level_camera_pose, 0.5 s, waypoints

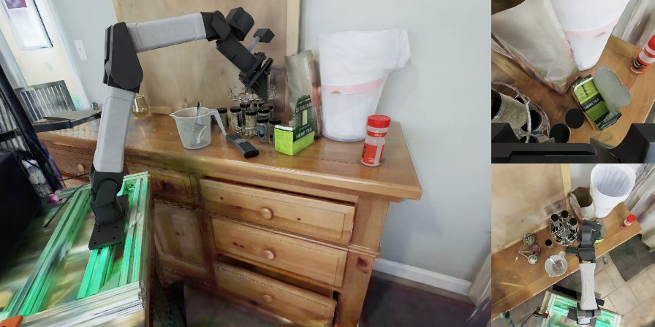R 38 167 772, 68 70 21, 27 3 -96, 50. Camera 340, -3 47 88, 100 7 0
R509542443568570521527503404050

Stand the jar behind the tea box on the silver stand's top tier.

R510547443566574514522499402051
